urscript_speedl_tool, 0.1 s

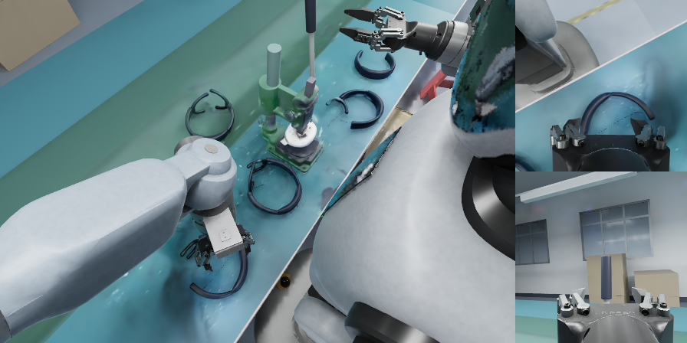R 176 345 549, -96 -5 29, 28 7 96, 71. L -70 638 136, 4 98 -20, -92 -5 -40, 77. Camera 753, -1 87 50, 100 1 0

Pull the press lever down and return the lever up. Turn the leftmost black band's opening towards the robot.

speedl(in_tool([0.003, 0.005, 0.001, 0.00, 0.00, 0.00]), a=5) # right
rq_move(83) # right
speedl(in_tool([-0.045, -0.108, 0.024, -0.38, 0.02, 0.83]), a=5) # left
rq_move(78) # left
